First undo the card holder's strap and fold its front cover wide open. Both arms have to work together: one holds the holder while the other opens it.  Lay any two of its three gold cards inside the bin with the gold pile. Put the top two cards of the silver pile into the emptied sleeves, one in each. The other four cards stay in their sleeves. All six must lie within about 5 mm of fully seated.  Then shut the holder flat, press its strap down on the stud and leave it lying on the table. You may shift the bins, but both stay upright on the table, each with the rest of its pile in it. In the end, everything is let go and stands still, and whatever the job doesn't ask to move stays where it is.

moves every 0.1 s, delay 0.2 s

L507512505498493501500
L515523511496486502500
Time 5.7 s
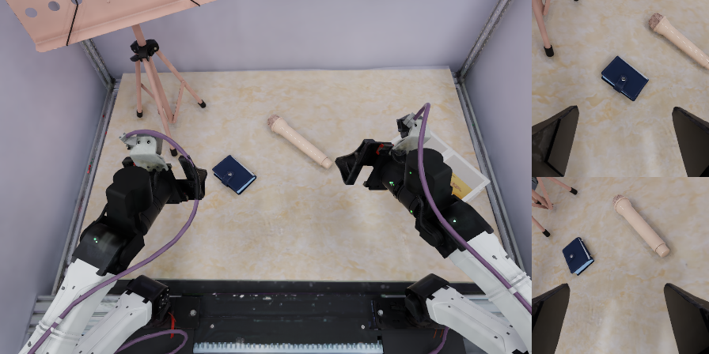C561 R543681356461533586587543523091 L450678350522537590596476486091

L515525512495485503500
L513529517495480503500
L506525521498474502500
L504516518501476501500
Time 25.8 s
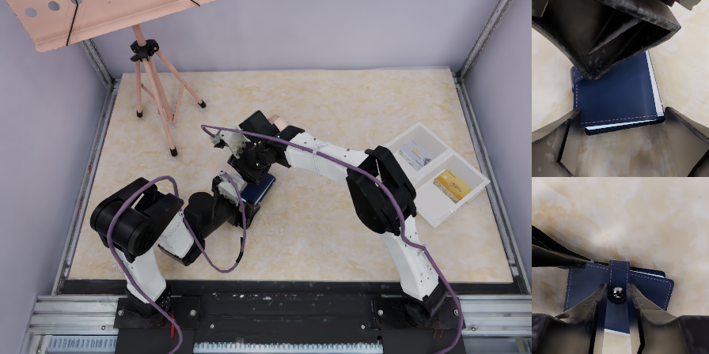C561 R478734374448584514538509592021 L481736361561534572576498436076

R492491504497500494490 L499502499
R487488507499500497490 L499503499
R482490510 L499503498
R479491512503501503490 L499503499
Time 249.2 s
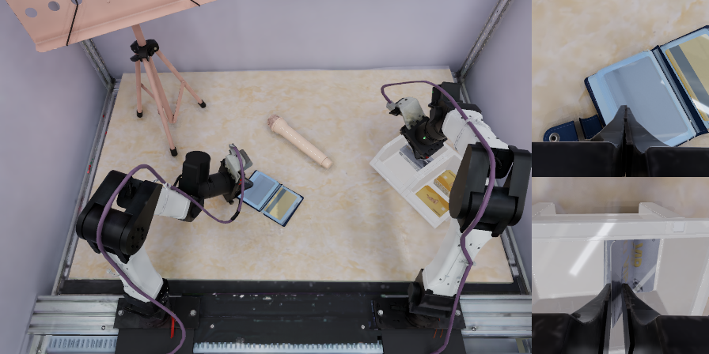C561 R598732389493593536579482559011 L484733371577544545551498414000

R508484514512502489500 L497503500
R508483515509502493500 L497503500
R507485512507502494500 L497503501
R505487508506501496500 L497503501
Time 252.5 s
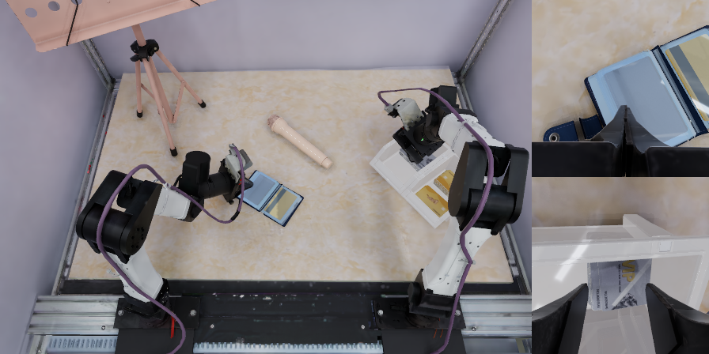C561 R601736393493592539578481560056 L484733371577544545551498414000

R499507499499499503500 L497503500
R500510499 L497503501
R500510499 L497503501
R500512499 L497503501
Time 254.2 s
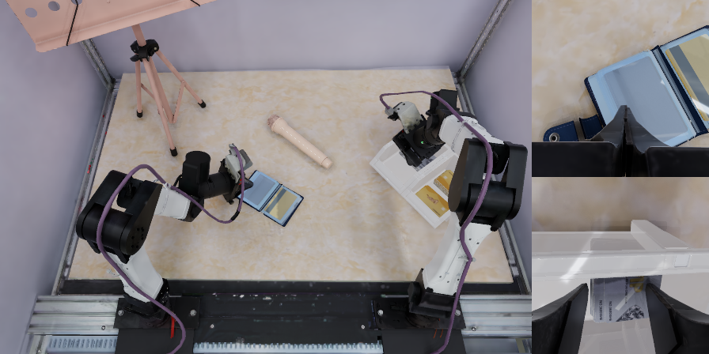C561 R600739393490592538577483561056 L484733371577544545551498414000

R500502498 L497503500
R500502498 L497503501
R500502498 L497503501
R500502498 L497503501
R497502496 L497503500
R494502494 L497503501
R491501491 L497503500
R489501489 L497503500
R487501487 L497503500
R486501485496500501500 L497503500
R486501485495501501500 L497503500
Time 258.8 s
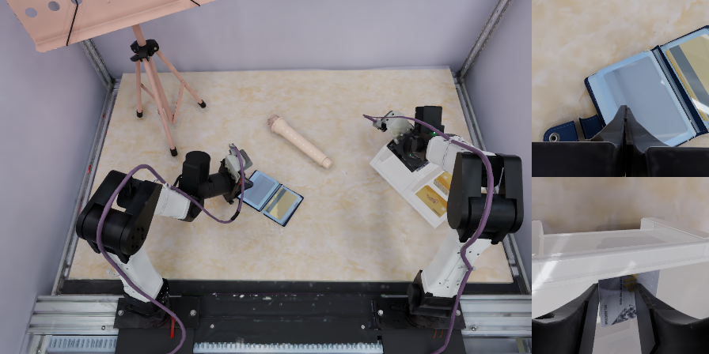C561 R598739391504586552573462557035 L484733371577544545551498414000

R492497495497501500475 L497503500
R494498493495501501484 L497503501
R495494494495501502485 L497503501
R496490495495501502485 L497503500
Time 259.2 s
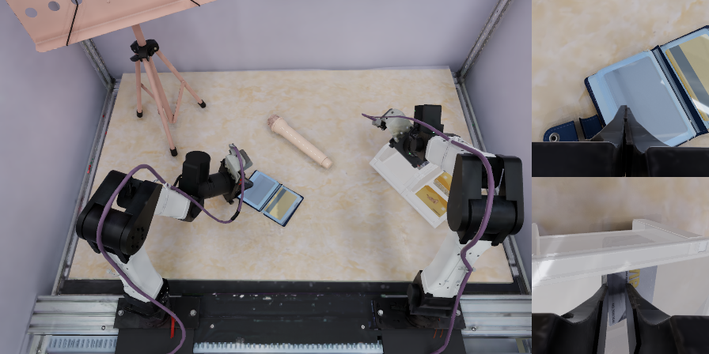C561 R599737392506584554572459556017 L484733371577544545551498414000

R498487496495500502486 L497503500
R499484498496500502488 L497503501
R500481500497500502490 L497503500
R503479503497500502491 L497503501
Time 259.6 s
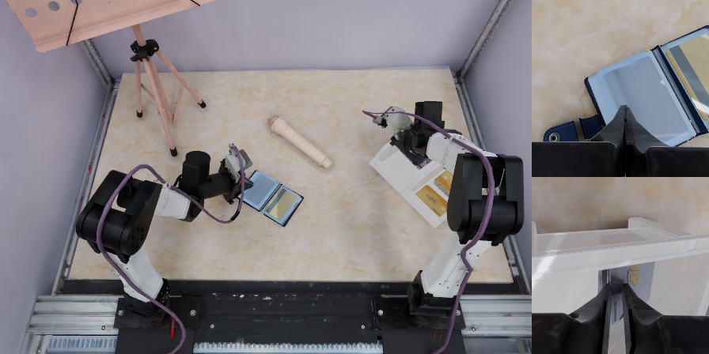C561 R599735393507585552572460557011 L484733371577544545551498414000

R507478506498500502492 L497503500
R511477509499499501494 L497503500
R510476508 L497503500
R506475505 L497503501
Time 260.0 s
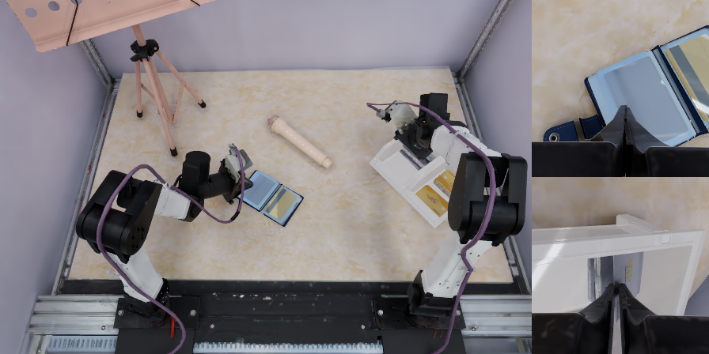C561 R601730395506586551573461557003 L484733371577544545551498414000

R502469501 L497503501
R499462500 L497503501
R498467500 L497503500
R499470502 L497503501
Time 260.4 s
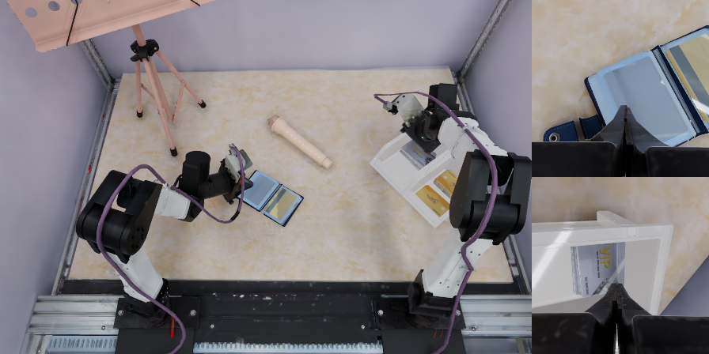C561 R603726395505588548573464558000 L484733371577544545551498414000

R499474504503500499500 L497503501
R499475505504500499500 L497503500
R500474508506500499500 L497503501
R500474509506500499500 L497503500
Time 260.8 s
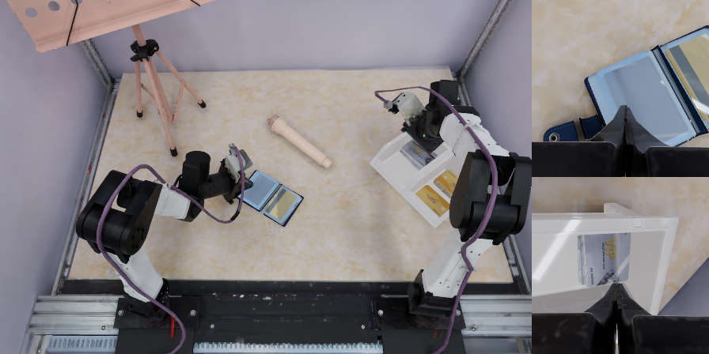C561 R603725393504589545573467560000 L484733371577544545551498414000

R500476509506500499500 L497503500
R500479506505500499500 L497503501
R499487503504500499500 L497503500
R499495500 L497503501
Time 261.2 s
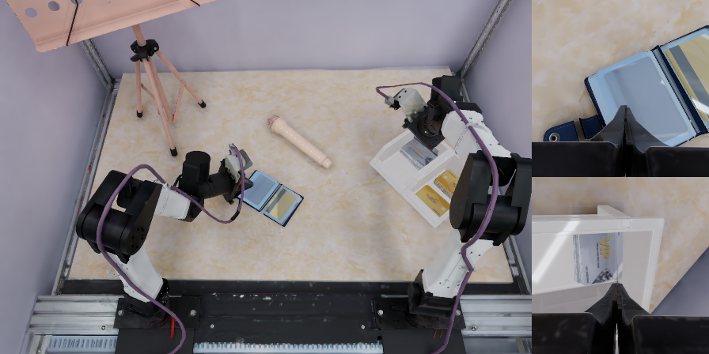C561 R603720395504587548573464558000 L484733371577544545551498414000

R500502499 L497503500
R501505499 L497503500
R501505499 L497503501
R500505499 L497503501
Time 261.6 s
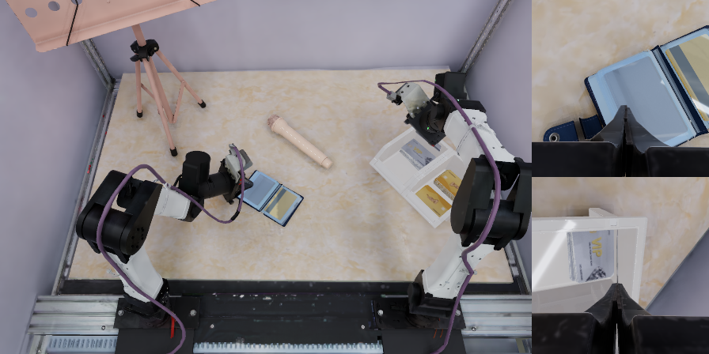C561 R603718395505586550573463558000 L484733371577544545551498414000

R500505499 L497503500
R501505499 L497503500
R501505499 L497503500
R501505499 L497503500
R500505499 L497503500
R500504500 L497503501
R500503501 L497503500
R500502501 L497503500
R500502501 L497503500
R500502501 L497503500
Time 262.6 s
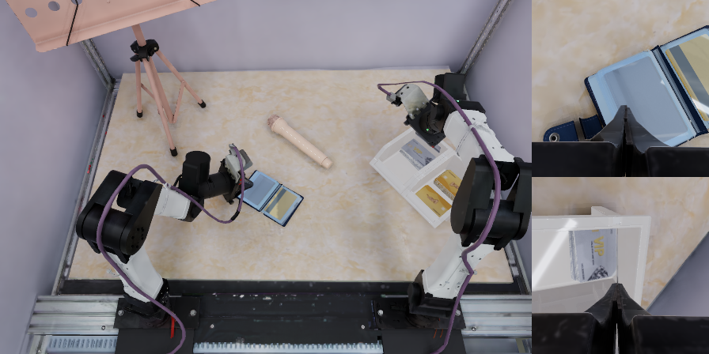C561 R603718395505587550573463558000 L484733371577544545551498414000

L497503501
L497503501
L497503500
L497503501
L497503500
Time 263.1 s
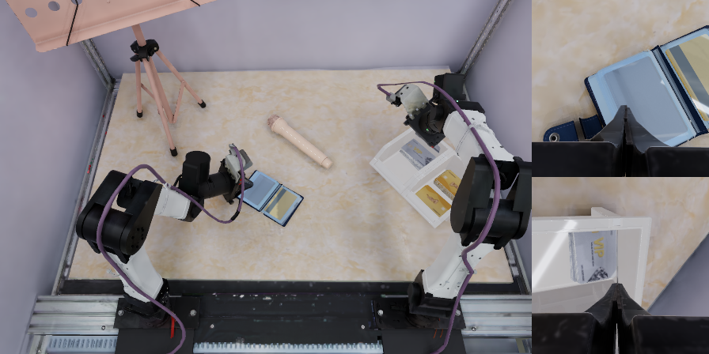C561 R603719395505587550573463558000 L484733371577544545551498414000

R491483493500500500504 L497503501
R481466485 L497503501
R471456479501498500500 L497503500
R464446475504495500500 L497503501
R462452477508490501500 L497503500
R464466477510485501500 L497503501
R463484475510481501500 L497503500
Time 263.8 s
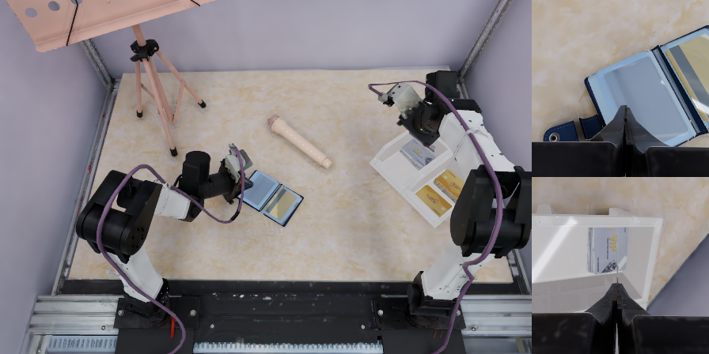C561 R594708391502585553569460561000 L484733371577544545551498414000

R460492479510477501500 L497503500
R457489486513475501500 L497503500
R455483492517473502500 L497503500
R455482492518473502500 L497503500
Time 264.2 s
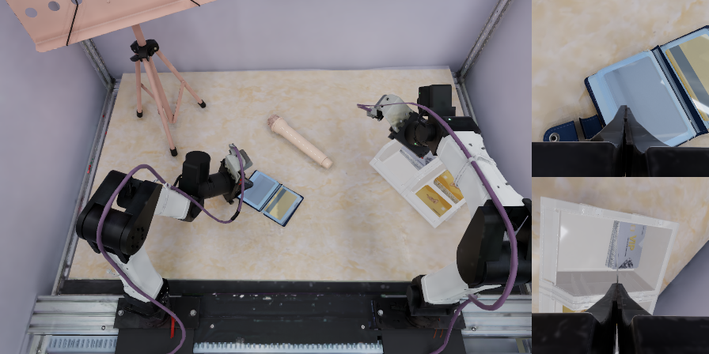C561 R584707382493582557558457570000 L484733371577544545551498414000

R455482492518472503500 L497503500
R455483492518472503500 L497503501
R454485491517472503500 L497503500
R454487490517472502500 L497503500
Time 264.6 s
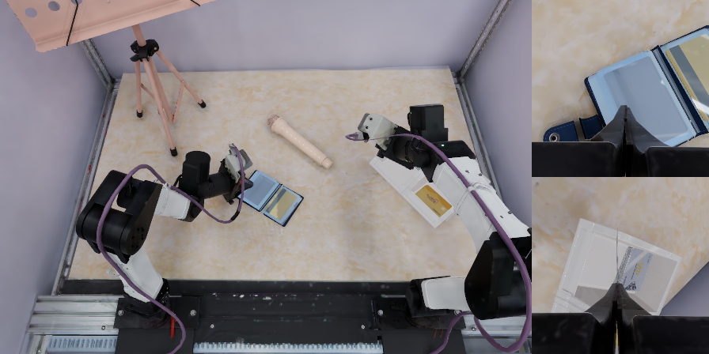C561 R573706377478574563540448575000 L484733371577544545551498414000

R453487490517472502500 L497503501
R454489489518472503500 L497503501
R454490489518472503500 L497503500
R451493487518472503500 L497503500
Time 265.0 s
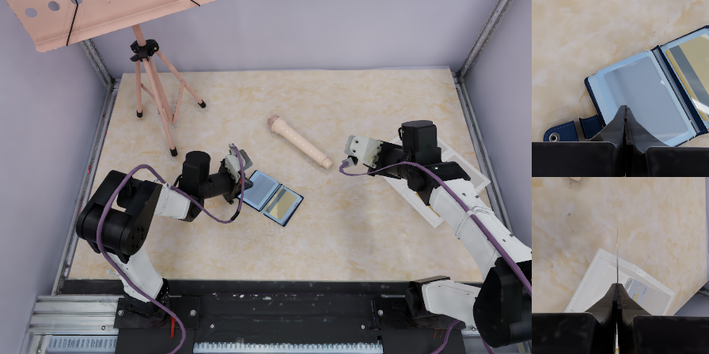C561 R561706373462566564522439576000 L484733371577544545551498414000

R448493486518472503500 L497503500
R458491490514479503500 L497503500
R460492490514479504500 L497503500
R459494490515479504500 L497503501
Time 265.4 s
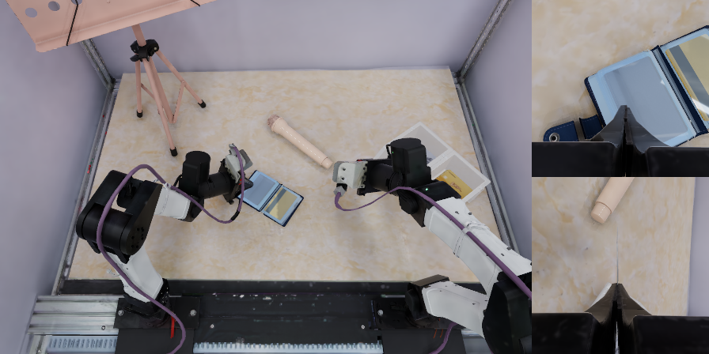C561 R548709367446559560504431572000 L484733371577544545551498414000

R464495490513482504500 L497503501
R461498487513480504500 L497503500
R460497488514480504500 L497503500
R465498490513482504500 L497503500
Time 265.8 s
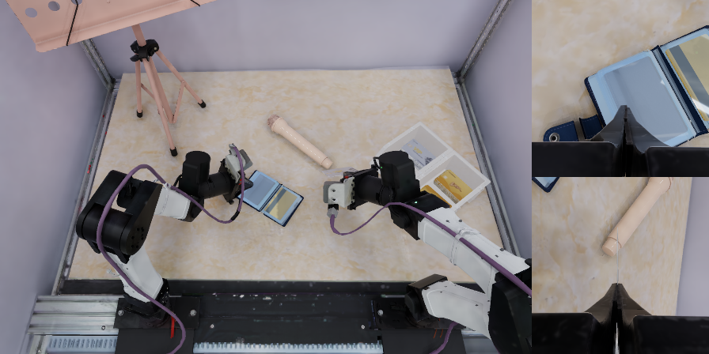C561 R539712364437554555493425566000 L484733371577544545551498414000

R461503487512480503500 L497503500
R460502487514479504500 L497503500
R464498489513482504500 L497503500
R461500486513480505500 L497503500
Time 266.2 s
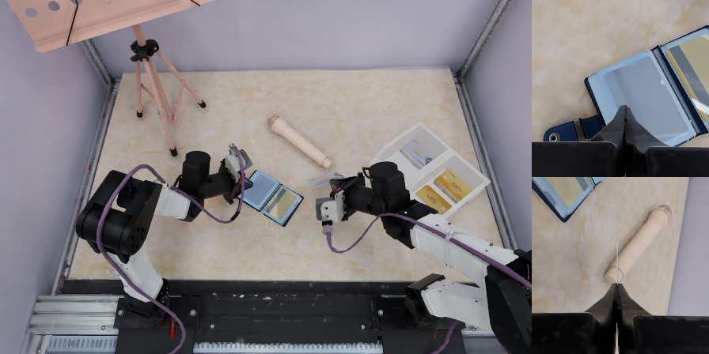C561 R530716360428549548483420557000 L484733371577544545551498414000

R459498487515479505500 L497503500
R464497489513482505500 L497503500
R462502488513480505500 L497503500
R460500490514479506500 L497503500
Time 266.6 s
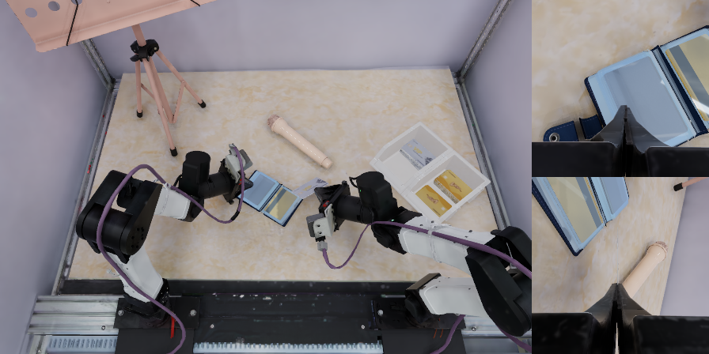C561 R520722355420547538474416548000 L484733371577544545551498414000

R466497492513482506500 L497503500
R468499497511484505500 L497503501
R471495503511486506500 L497503500
R471497507510487506500 L497503500
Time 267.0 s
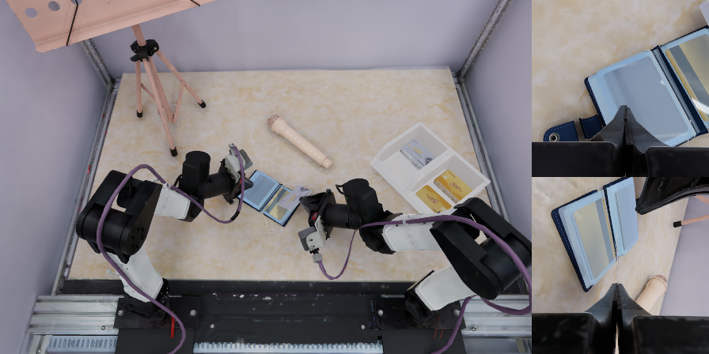C561 R512727353415544530468413538000 L484733371577544545551498414000

R475492506509489506500 L497503500
R476486507509490506500 L497503501
R478484507509491507500 L497503501
R478488507508491506500 L497503500
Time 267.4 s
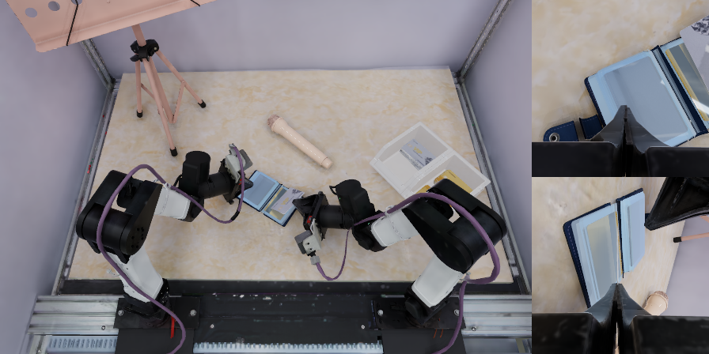C561 R508732354413543525466412532000 L484733371577544545551498414000

R480493505506492505500 L497503501
R482492504505492504500 L497503500
R482490505505493505500 L497503500
R482490505505493504500 L497503500
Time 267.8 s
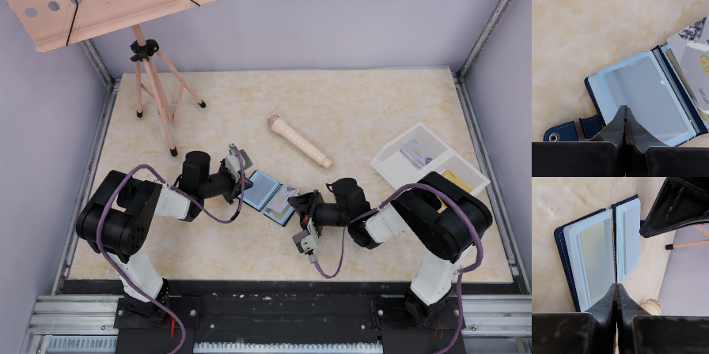C561 R505733356412541523466410528000 L484733371577544545551498414000

R483492504505493504500 L497503500
R486491503504494504500 L497503500
R487489501503495504500 L497503500
R489488501503495504500 L497503501
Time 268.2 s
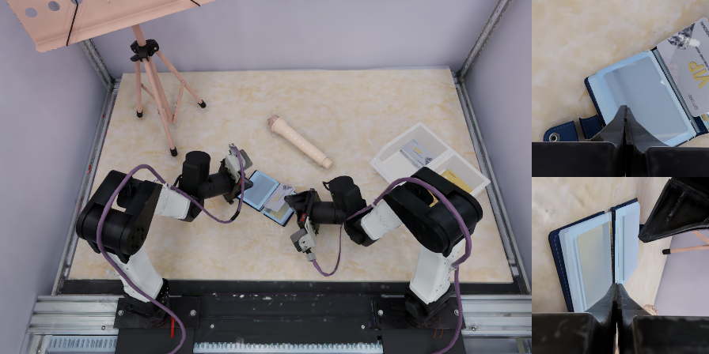C561 R503734357411540522465409525000 L484733371577544545551498414000

R489488501503496504500 L497503500
R489488501503496504500 L497503500
R490488501502496504500 L497503501
R491490500502496503500 L497503501
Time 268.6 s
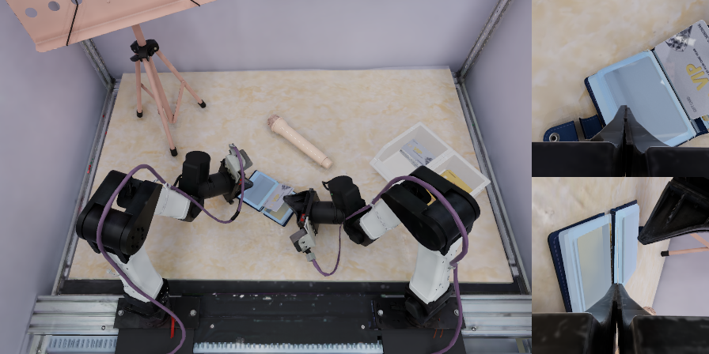C561 R503734357410539521466409524000 L484733371577544545551498414000

R494494499501497502500 L497503500
R497498498 L497503500
R499499498 L497503500
L497503500
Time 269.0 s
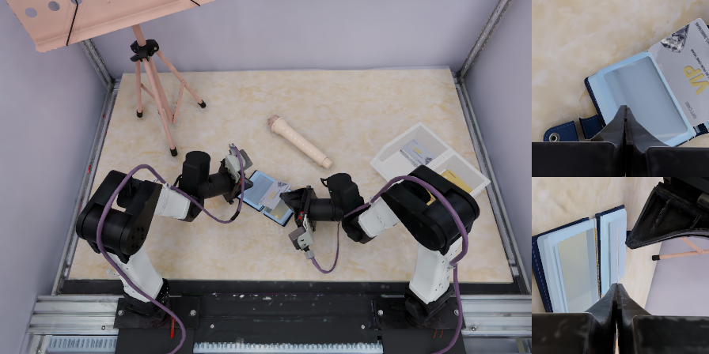C561 R500731357409536519468408521000 L484733371577544545551498414000

L497503500
L497503500
R498501502500502500500 L497503500
R495502503500503500500 L497503501
R494503504500504500500 L497503500
R496504505499505499500 L497503500
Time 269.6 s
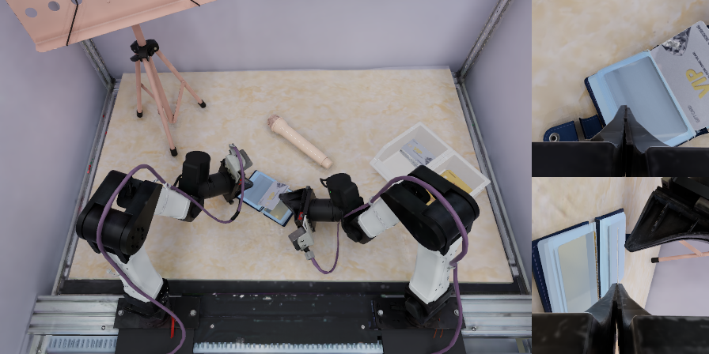C561 R499731356408535518468407520000 L484733371577544545551498414000

R500503507499506499500 L497503500
R502503507499505499500 L497503500
R503505507499505500500 L497503500
R503507507499504500500 L497503500
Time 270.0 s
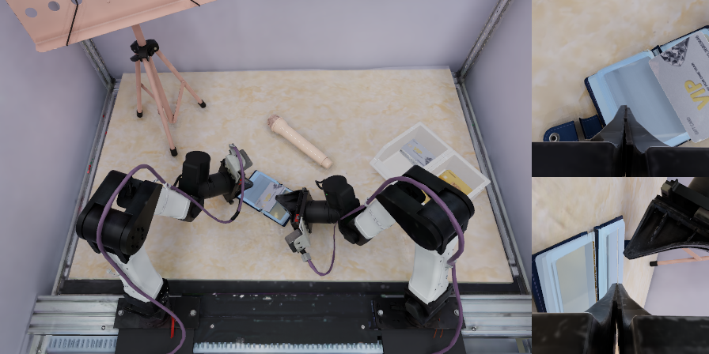C561 R498731356408536518468407520000 L484733371577544545551498414000

R503509506498504500500 L497503501
R503507506498504499500 L497503501
R503504506499504500500 L497503500
R503503506498504500500 L497503500
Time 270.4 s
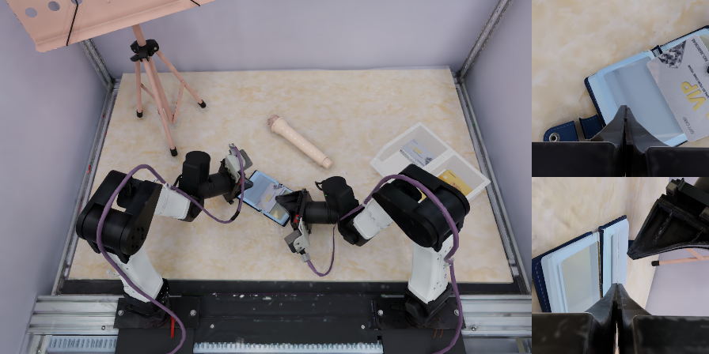C561 R498733356408536519468407519000 L484733371577544545551498414000

R504504506498504499500 L497503501
R504504505498504499500 L497503500
R504503505498504499500 L497503500
R504503505498504499500 L497503500
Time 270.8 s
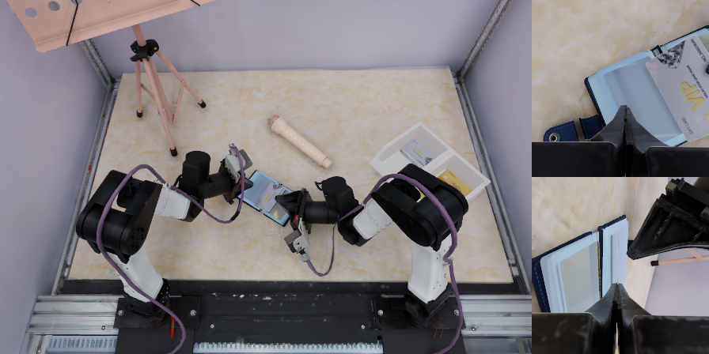C561 R497733356408535519468407519000 L484733371577544545551498414000

R503503504499503499500 L497503500
R503503503499503499500 L497503500
R502503502 L497503500
R502503501 L497503500
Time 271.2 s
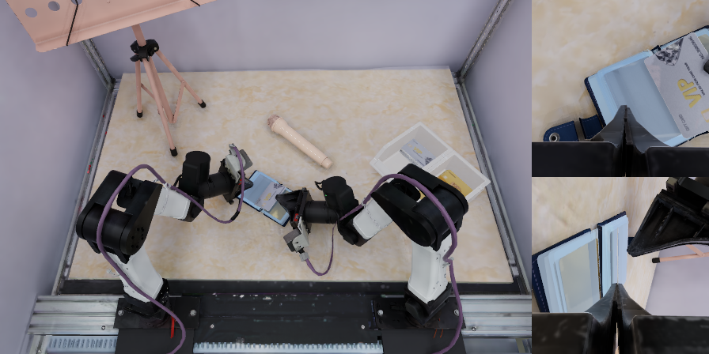C561 R498733357409536520469407521000 L484733371577544545551498414000

R502503501 L497503500
R502502501 L497503500
R501502501 L497503500
R501502500 L497503500
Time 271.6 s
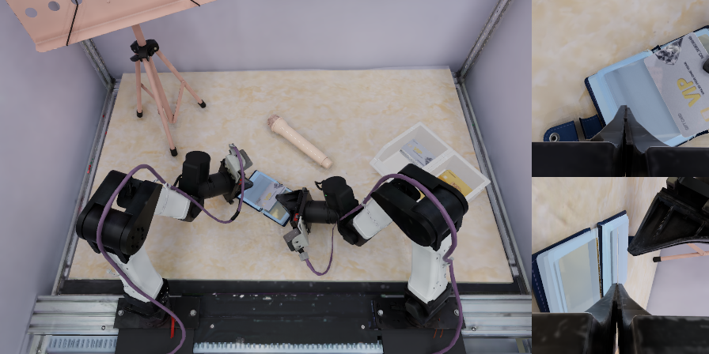C561 R498733357409536521469407522000 L484733371577544545551498414000

R501502500 L497503500
L497503500
R500501498 L497503500
R500501498 L497503500
R500501498 L497503500
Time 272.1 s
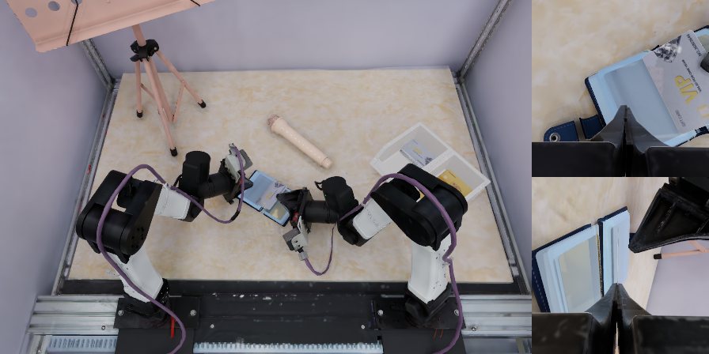C561 R498733358409536522469408522000 L484733371577544545551498414000

R500501498 L497503500
R500501498499499500514 L497503500
R500501498499499500507 L497503500
R500501498499499500505 L497503500
R499500498 L497503500
R499499498 L497503500
R499499498 L497503500
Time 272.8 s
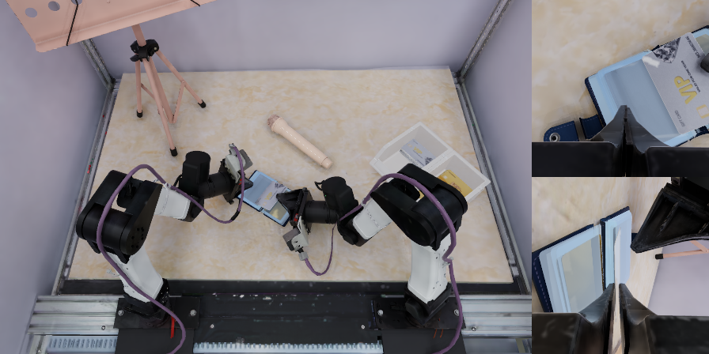C561 R498734358410537522468408522005 L484733371577544545551498414000

L497503500
R499501499 L497503500
R499503498 L497503500
R499505499 L497503500
R499505499 L497503500
R498503500 L497503500
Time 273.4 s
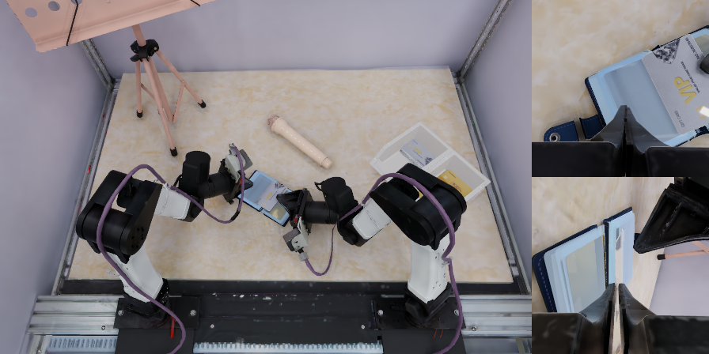C561 R499736358410538521467409523005 L484733371577544545551498414000

R497500501503499503500 L497503500
R495499502503499502500 L497503500
R494499504 L497503500
R492500505 L497503500
